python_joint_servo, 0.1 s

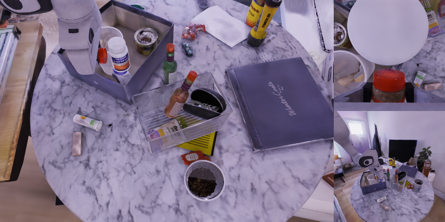R joints 19 4 -18 -152 3 157 46, 427 2 190, 1 0 -100, -4 -100 0, 44. Camera 593 -433 670, 3 45 -89, 100 -7 0
arm.servo_j([0.338, 0.076, -0.323, -2.650, 0.049, 2.735, 0.802])
arm.gripper.move(0.044)

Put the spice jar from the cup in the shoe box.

arm.servo_j([0.432, 0.038, -0.248, -2.614, 0.016, 2.649, 1.097])
arm.gripper.move(0.041)
